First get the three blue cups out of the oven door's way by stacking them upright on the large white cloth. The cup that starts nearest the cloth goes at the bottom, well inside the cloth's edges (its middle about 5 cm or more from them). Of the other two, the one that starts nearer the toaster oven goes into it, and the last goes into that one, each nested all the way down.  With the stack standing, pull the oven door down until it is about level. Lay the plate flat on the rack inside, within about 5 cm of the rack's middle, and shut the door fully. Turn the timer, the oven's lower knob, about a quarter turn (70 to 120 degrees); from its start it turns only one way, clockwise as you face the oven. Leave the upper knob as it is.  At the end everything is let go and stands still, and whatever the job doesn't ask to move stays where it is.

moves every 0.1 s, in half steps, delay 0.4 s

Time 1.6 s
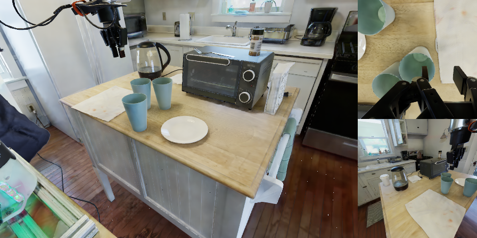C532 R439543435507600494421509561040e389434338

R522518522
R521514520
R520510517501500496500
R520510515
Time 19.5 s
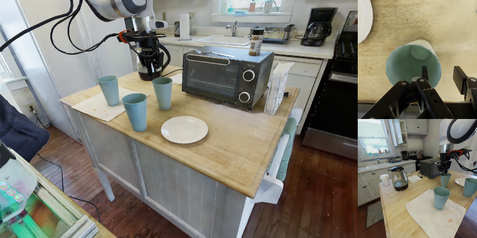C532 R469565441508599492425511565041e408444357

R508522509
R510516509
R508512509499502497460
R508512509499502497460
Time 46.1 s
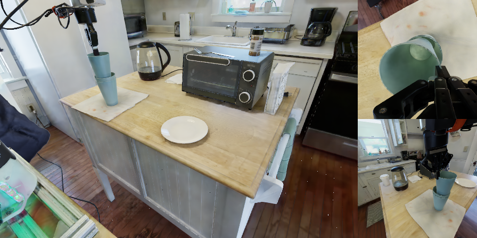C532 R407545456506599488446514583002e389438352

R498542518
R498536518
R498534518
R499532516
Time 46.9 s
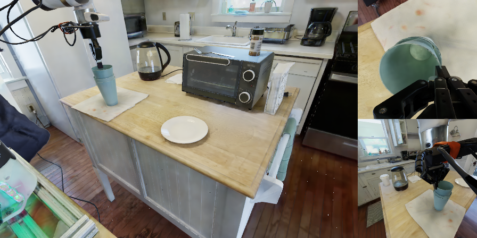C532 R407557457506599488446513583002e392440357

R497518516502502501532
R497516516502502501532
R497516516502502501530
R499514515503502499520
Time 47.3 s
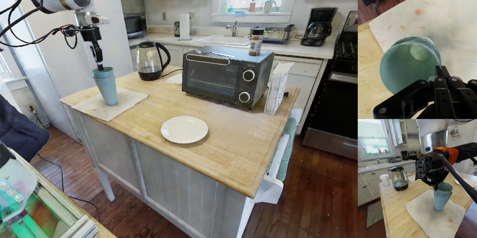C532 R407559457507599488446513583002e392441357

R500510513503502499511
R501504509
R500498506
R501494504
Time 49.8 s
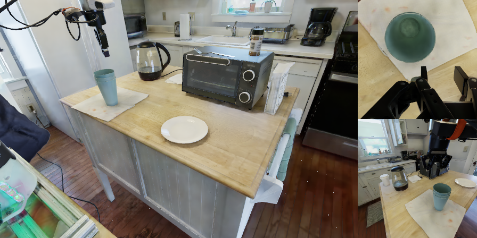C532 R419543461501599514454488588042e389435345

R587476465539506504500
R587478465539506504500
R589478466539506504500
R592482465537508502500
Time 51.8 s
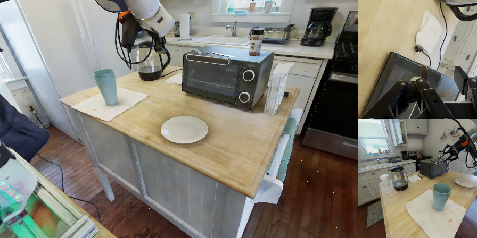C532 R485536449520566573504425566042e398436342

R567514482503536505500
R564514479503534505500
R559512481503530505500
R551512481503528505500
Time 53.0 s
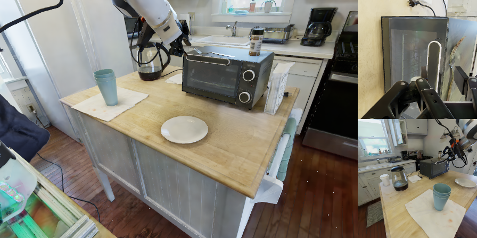C532 R507539447544564563536423553042e406441352

R513508481499510502500
R511506480497508501500
R510506482497508501500
R507506485498506499500
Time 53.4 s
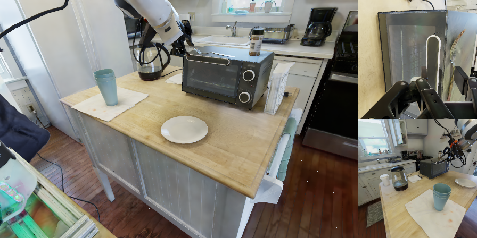C532 R509540447545564562538423551042e407442353

R505504491
R501502496
hold
hold
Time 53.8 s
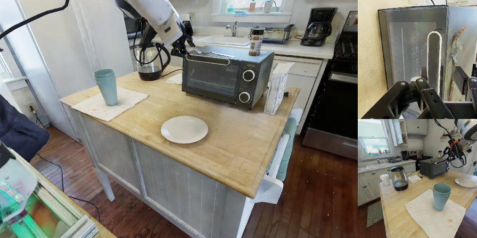C532 R510540445547564560540424551042e407442353

hold
hold
hold
hold
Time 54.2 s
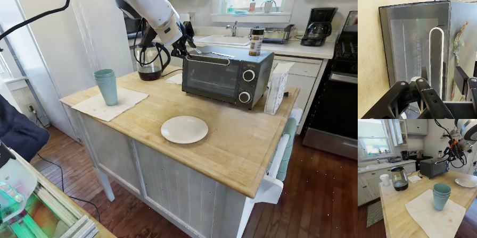C532 R510540444548565560541424550042e407442353

hold
R513518519
R528538537
R529540539500498500500
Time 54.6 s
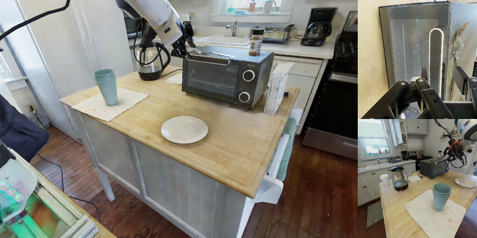C532 R510540444548564560540424551042e407443354

R531542540
R528536537
R529534539
R531532542
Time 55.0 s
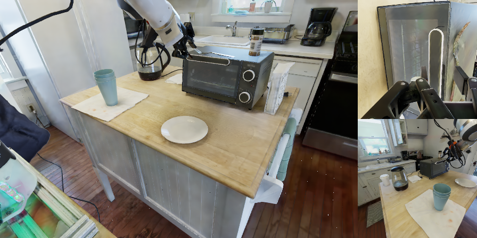C532 R512543447548564560540423551042e409444356

R523524533
R516514522
R510504514502498501486
R506498508502498501486
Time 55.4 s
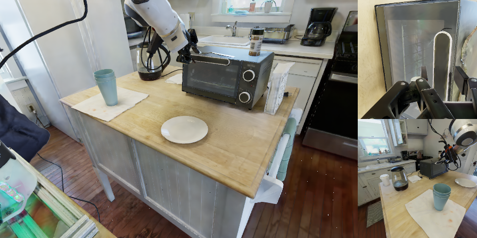C532 R516549451548565559540424551042e413449361

R503494505502498501488
R501496504
hold
hold
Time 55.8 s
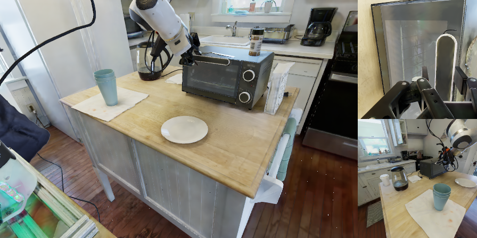C532 R518551454548565559540424551030e415452364

hold
hold
hold
hold
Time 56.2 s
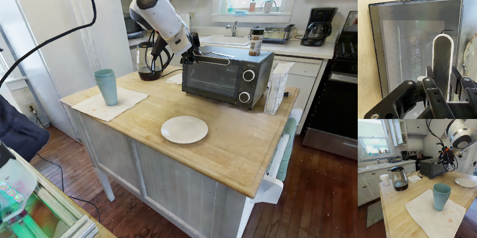C532 R518550454548565560539424551028e415452364

hold
R489502490
R482504479
R462510456
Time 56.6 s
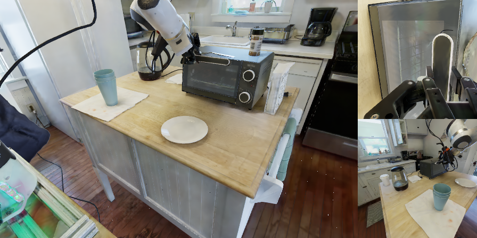C532 R518551454547565560540424551028e415452364

R445514438503498499500
R441516435
R434526426
R429530422
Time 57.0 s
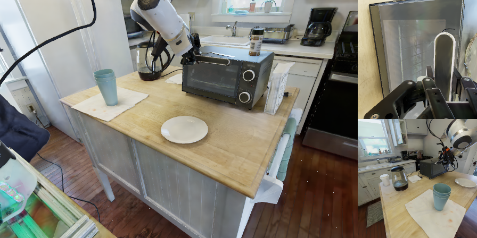C532 R518551453547564560540424550028e414451363

R426530423
R426536425501496496500
R427538428
R431538433
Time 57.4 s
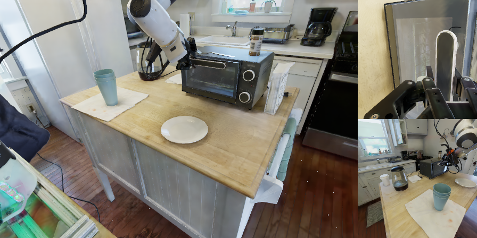C532 R512555444548564561541423549028e412448360

R436544439
R440548445
R447550451502498494500
R452558459502498494500
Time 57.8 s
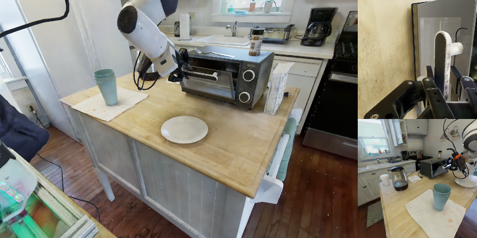C532 R504564434547564561540423549028e409445358

R459562465502498494500
R467562472500498494500
R478548482500498494500
R487542489500500494500
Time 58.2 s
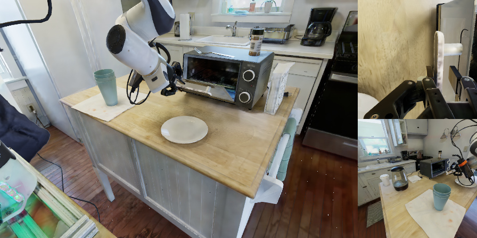C532 R497573426547563562540423549028e409445357

R493538496500500494500
R496526499498500493500e496514526
R497524501498500493500e495514528
R499522504498500493500
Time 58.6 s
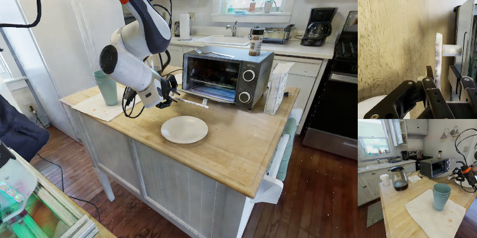C532 R493582421547562563540422548028e410446359

R499520504
R501516503
R501514503
R503512503
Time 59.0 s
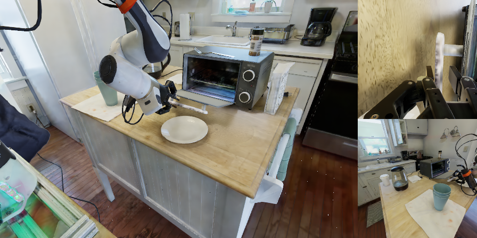C532 R492587421547562563539422548028e410448362

R503512503
R503514503500500494500
R504512506500500494500e493512521
R504506506498500493500e492508518
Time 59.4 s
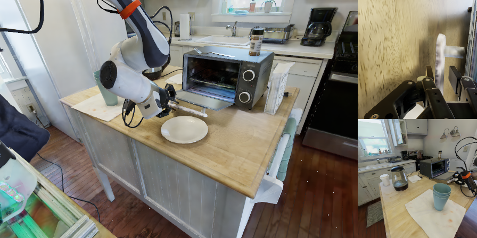C532 R492590420547562563539422548028e411450364

R503504503
R499502502
R502502501
hold
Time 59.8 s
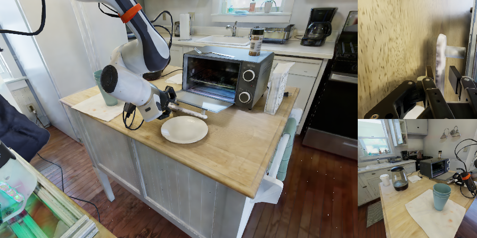C532 R492592420547561564538421548028e411451366

hold
hold
hold
hold
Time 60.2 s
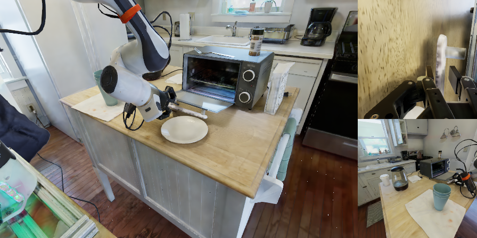C532 R492592421548561563538421548028e410451367

hold
hold
R483482480
R468462458
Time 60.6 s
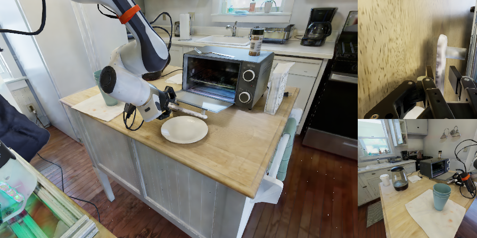C532 R492592421549561563537421548028e410451367

R456448435502500501490
R446436419504500499490
R444430414507500498492
R448438409509498499500
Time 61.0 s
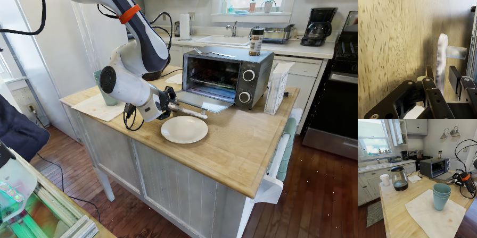C532 R492592419549561562537421549028e409450365

R452446409511496499500
R458454408513494498500
R464464404514496496500
R467472403514496496500
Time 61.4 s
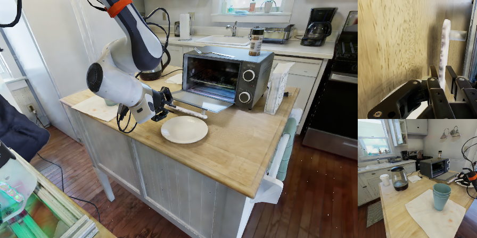C532 R488587407551562560537421549018e407445358

R468478405514496496500
R467484409514496496500
R468488412512496496500
R469492414512496496500
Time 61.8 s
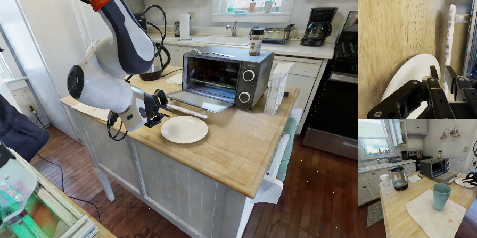C532 R485584393551560561536420548018e407440348

R470496419512496496500
R471498427512496496500
R474500439511496497500
R476504450509496499500
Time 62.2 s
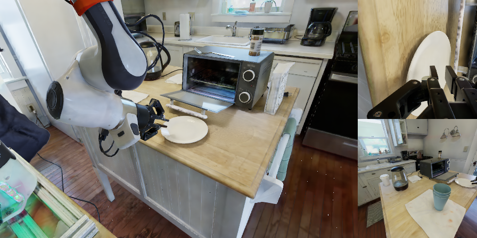C532 R483586378552558563535419546018e408439342

R480506460507496498500
R481508468506496500500
R481508475506496500500
R482506479506496500500
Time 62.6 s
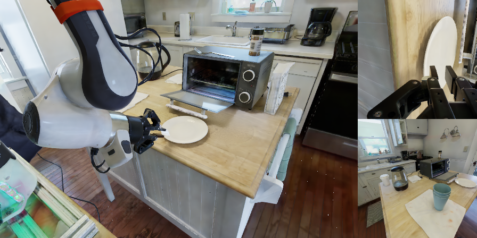C532 R481586367553555565533417544018e411439339

R483506482506498500500
R483504482506498500500
R482504484506496500500
R482502486506496500500
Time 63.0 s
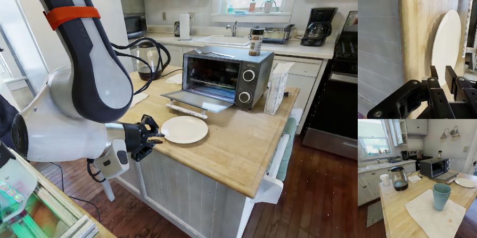C532 R481588362553554565533416543018e413440339

R482500490506496500500
R483498494506498502500
R484496499506498502500
R483496501506498502500
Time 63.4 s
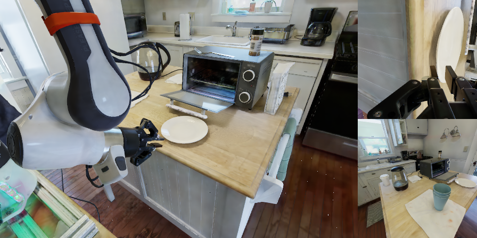C532 R481589360553554565532416543018e415441340

R483496501506496502500
R483496501506496502500
R487494500506498500500
R491494501
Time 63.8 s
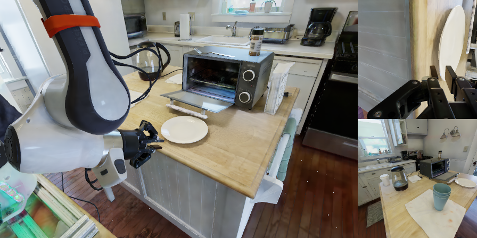C532 R481589359553554565532416543018e416441340

R495496503
R499496504
R501498504
R501498504
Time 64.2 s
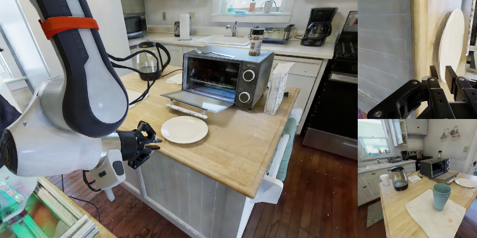C532 R479589359552553567532415542018e416441339

R501498504
hold
hold
hold
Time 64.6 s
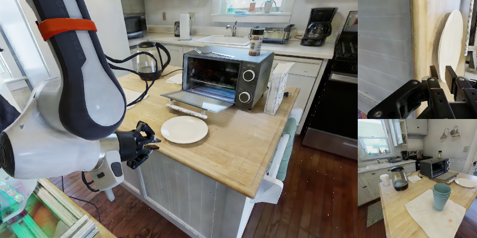C532 R478589359552552567532415541018e416441339

hold
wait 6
R506512506
R510522516
R516534522
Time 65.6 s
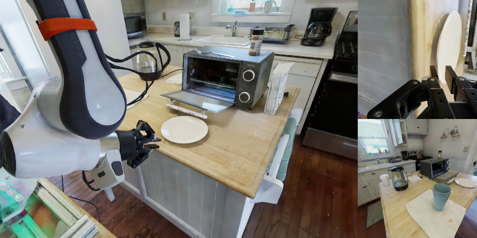C532 R478588359552552568532414541018e416441339

R521546526
R522550522
R522550518
R521544513
R519538513
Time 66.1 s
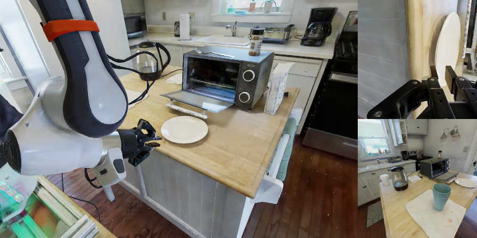C532 R479589363553551568531414540018e417442341

R519532513
R517526512
R517524514
R517524514
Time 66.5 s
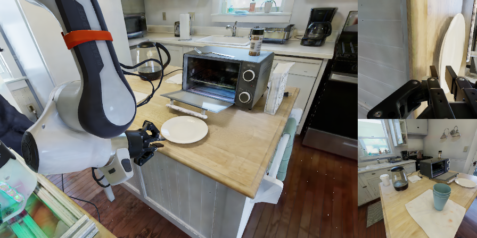C532 R482593366553552568531414541018e420446346

R518524516
R516524516
R515526518500502506500
R515526518500502506500
